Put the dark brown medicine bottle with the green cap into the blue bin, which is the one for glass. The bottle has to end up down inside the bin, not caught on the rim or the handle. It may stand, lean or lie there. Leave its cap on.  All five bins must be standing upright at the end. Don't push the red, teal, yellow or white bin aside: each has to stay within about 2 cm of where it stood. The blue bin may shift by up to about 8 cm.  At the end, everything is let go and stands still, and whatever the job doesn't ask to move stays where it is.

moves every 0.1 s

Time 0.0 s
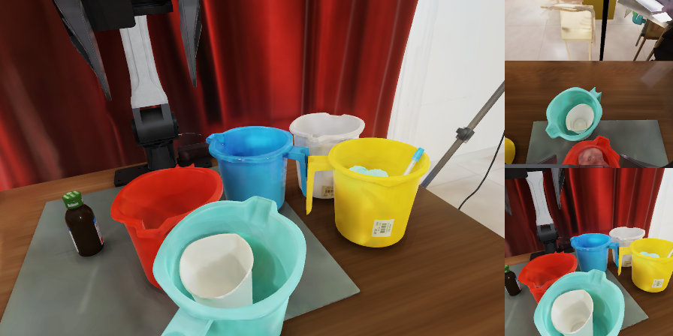C527 R479515321526569432406502466073

R488505505504503501495
R477510511507505501495
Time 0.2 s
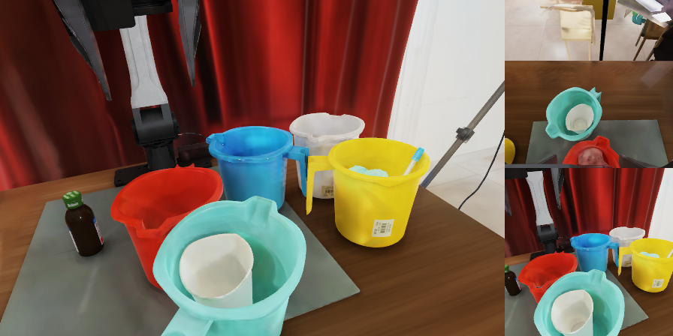C527 R479515321526569432406502466072

R465516517511508502492
R459523525515508503500
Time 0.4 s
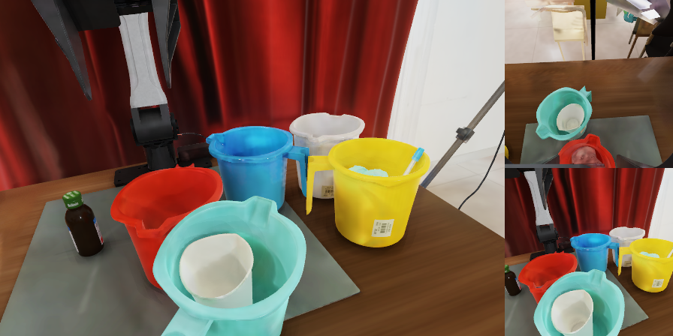C527 R472514320521569431404503473065

R460530531519507503500
R474530529517504503500
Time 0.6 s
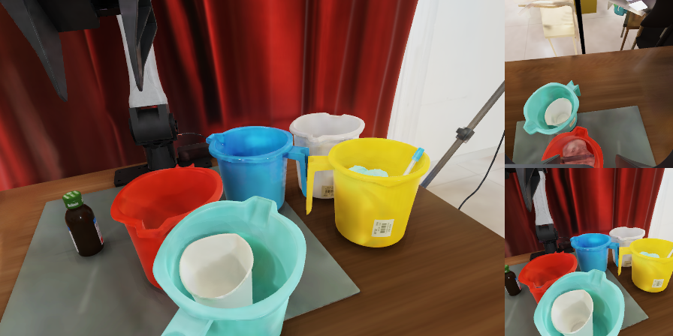C527 R467515322518571432403503478064

R475535531519503503495
R472538533520504503495
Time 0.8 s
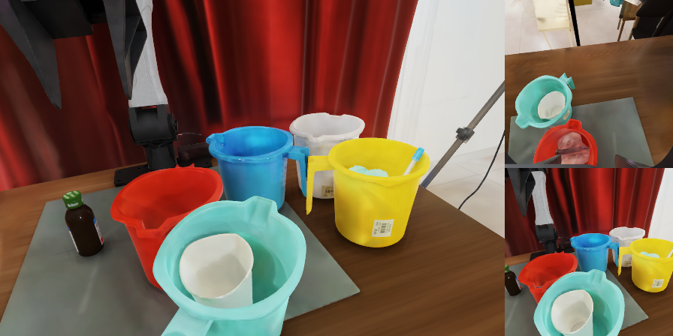C527 R462518324514575435402503481059

R465540535522506502500
R473534530519504502500
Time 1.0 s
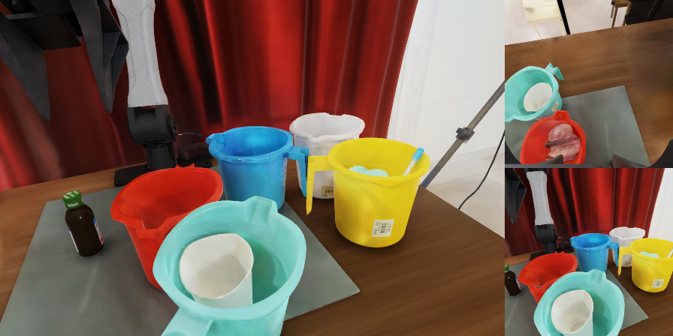C527 R455521326510579439401502487058

R477534531519503501496
R477537531520503501500
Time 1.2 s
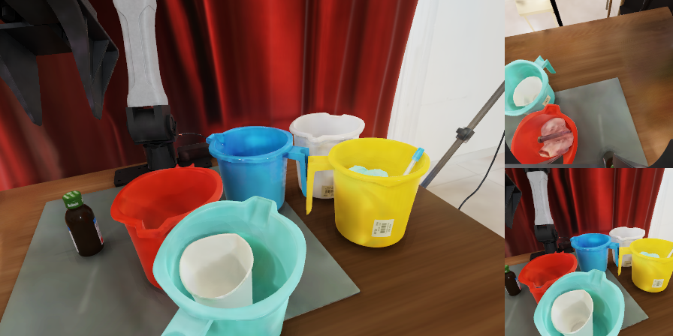C527 R453523327508581441401502489058

R472541533521505501500
R477537530519504501500
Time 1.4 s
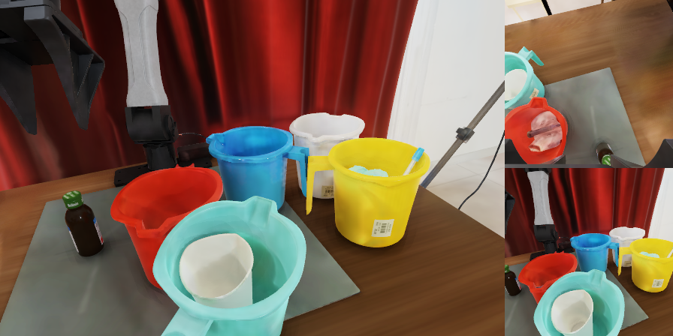C527 R447527330504584446400501494052

R483535527518502500500
R487533524517502500500
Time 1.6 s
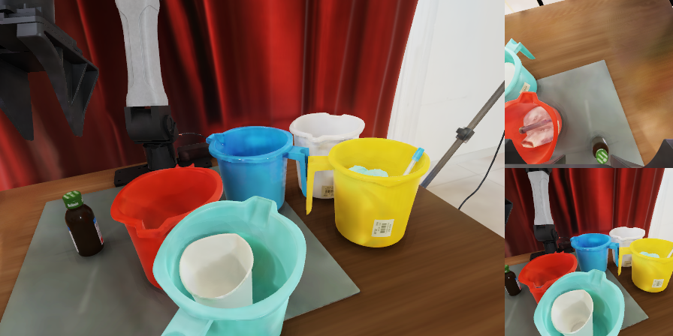C527 R444529332502586449400501496052

R487533523517502500500
R489533523517502499500
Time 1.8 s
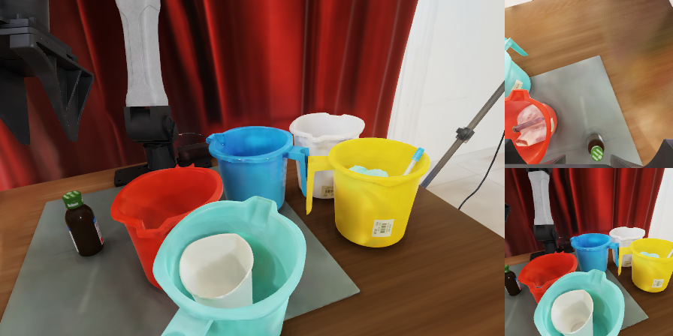C527 R442531333501587451400500498052

R491532522517502499500
R493530521516501499500
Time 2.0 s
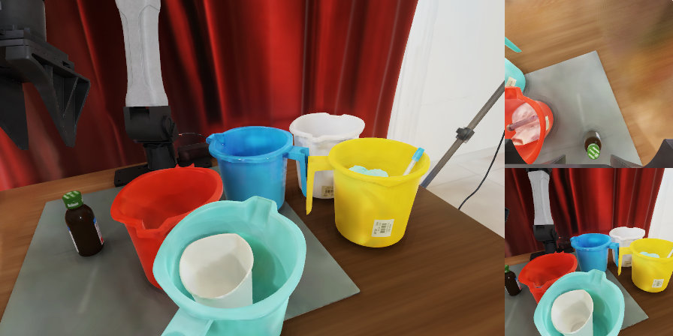C527 R440533334500588453400500500052

R494528520515501499500
R494527520515501499500
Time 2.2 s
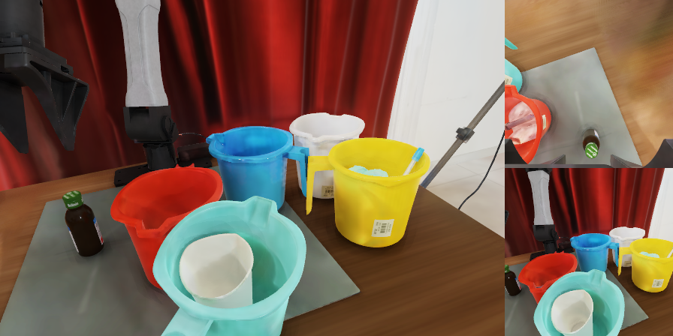C527 R439534334500589454400500500052

R494527520515502499500
R494527520515502499500
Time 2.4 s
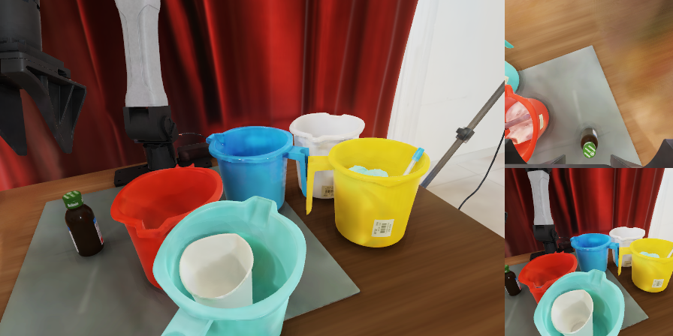C527 R438534334500589455400500501052

R496526520514501499500
R498523519513500499500
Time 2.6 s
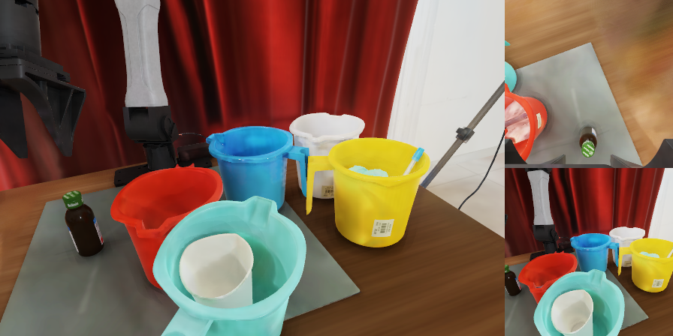C527 R438536335499590457400500502052

R499521518512500499500
R499520517512500499500
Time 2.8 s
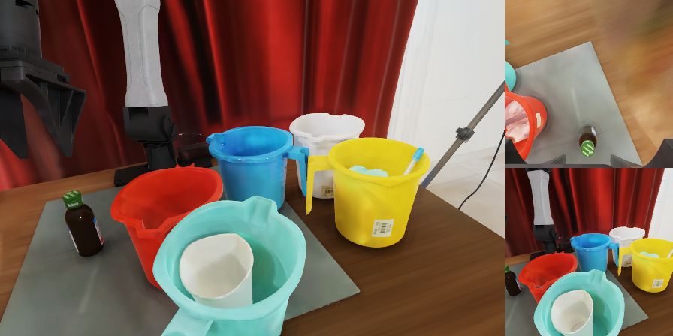C527 R438536335499590457400500502052

R499520517512500499500
R499519517512500499500
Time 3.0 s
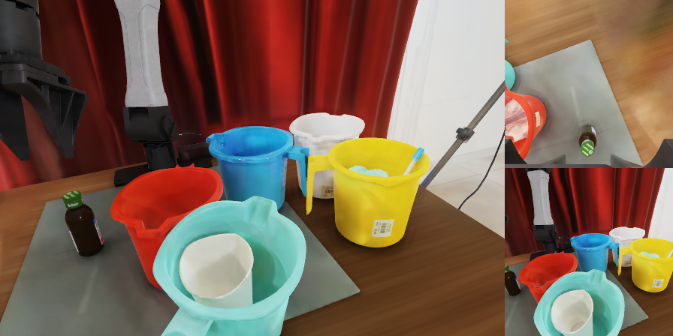C527 R438537336500591459400500502052

R500517515511500499500
R500510511507500499500
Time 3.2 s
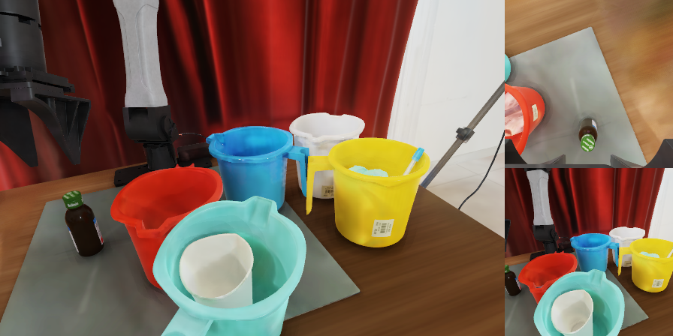C527 R438540338500593464400501502052

R499504506503500500500
R499500502
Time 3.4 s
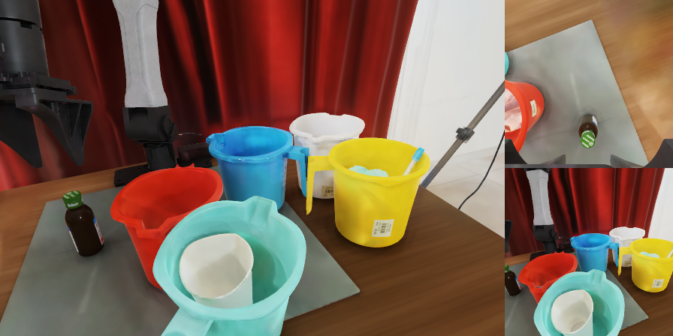C527 R438541339501594467400501501052

hold
hold
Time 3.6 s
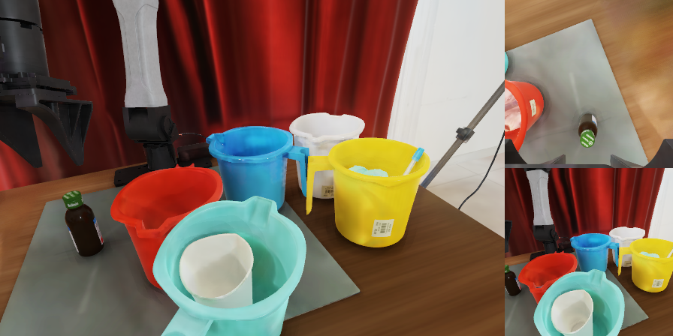C527 R437541339501594467400501502052

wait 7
R501511500
R502520501
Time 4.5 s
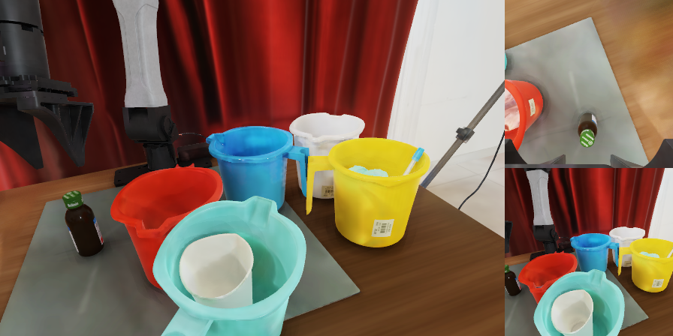C527 R437542340500595468400501502052

R502526501
R501514494496500501500
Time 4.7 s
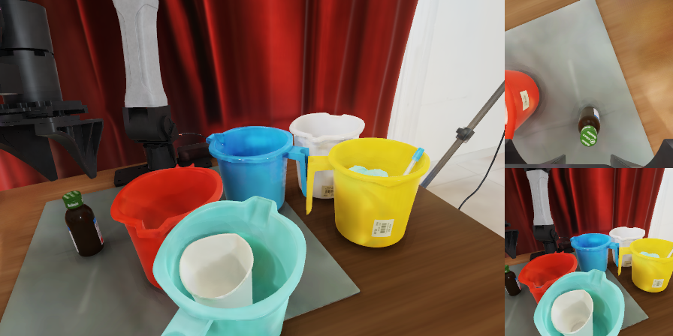C527 R438548343501596473400502502052

R499507488492500502500
R498504484491500502500
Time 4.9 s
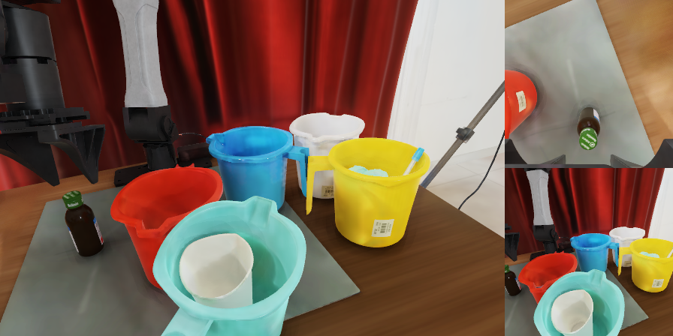C527 R438550343501596474400502502052

R499507487492500502500
R500507488493500501500
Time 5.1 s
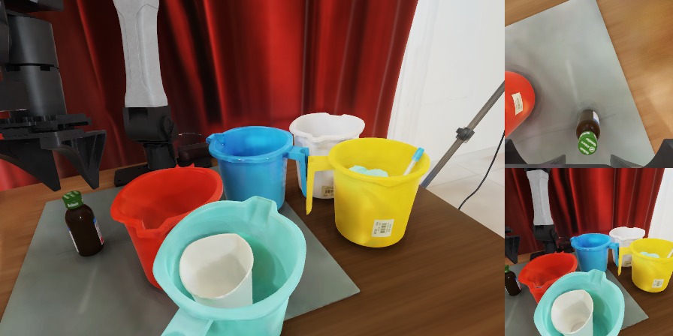C527 R438552343501596473400501502052

R500506488493500501500
R500504488493500501500
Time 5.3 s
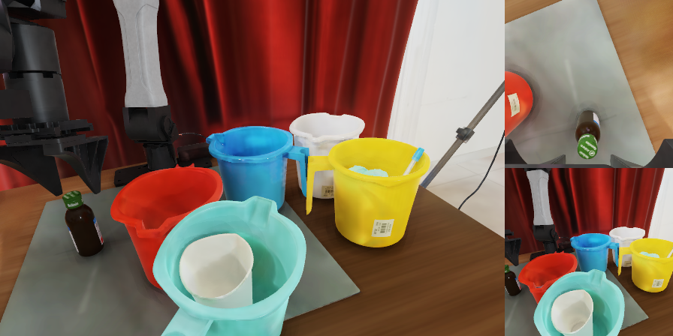C527 R438554343501596472400501502052

R500504488493500501500
R500504489493500501500
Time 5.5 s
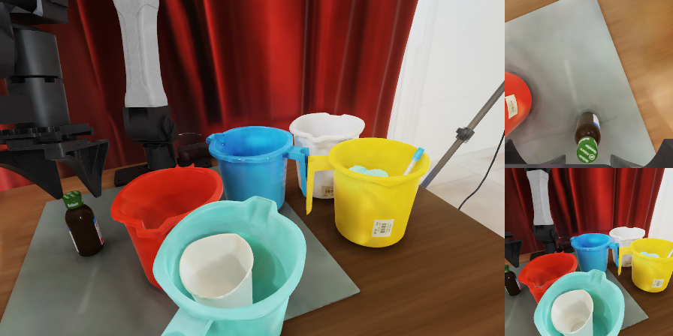C527 R438556343501596472400501502052

R500502489494500501500
R500499489494500501500
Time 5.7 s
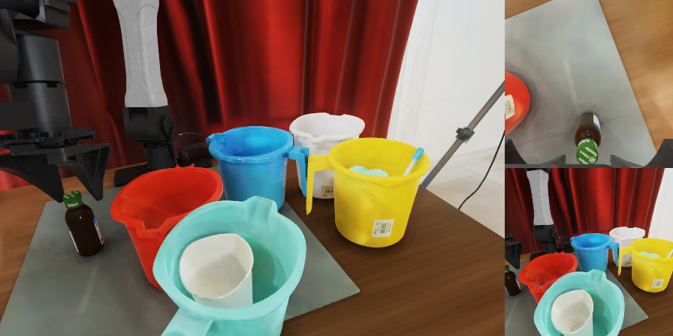C527 R438557343501596472400501502052

R500496488494500501500
R500496489494500501500
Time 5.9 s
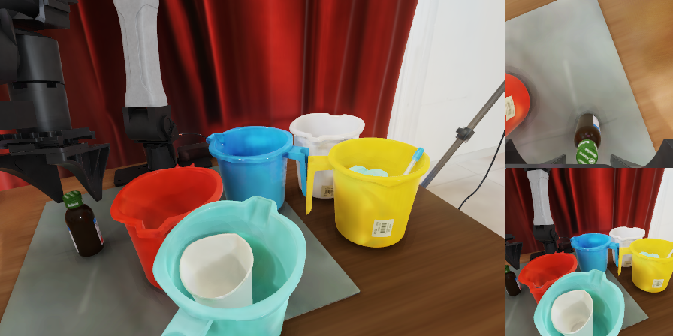C527 R438557343500596471400501502052

R501496490494500501500
R501497490494500501500
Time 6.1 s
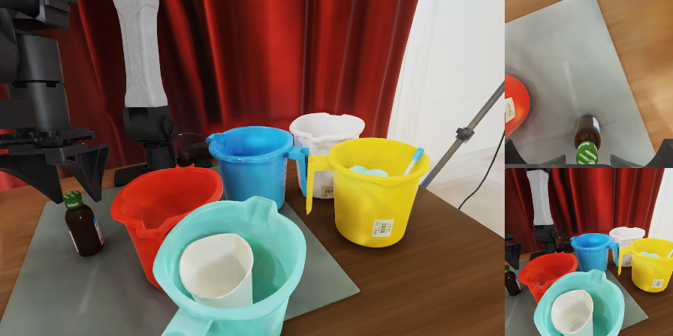C527 R438556342500595470400501501052

R501497492495500500500
R500497495497500500500
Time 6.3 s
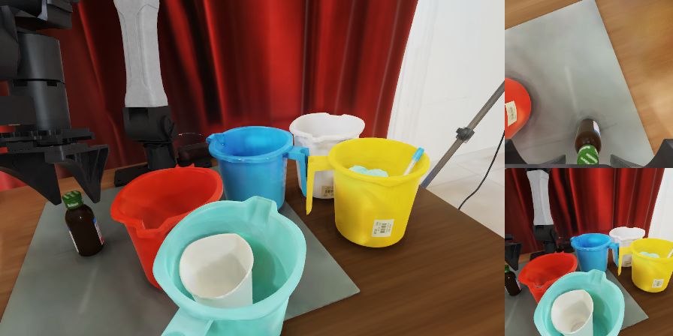C527 R438556341500595468400500501052

R500498497
hold
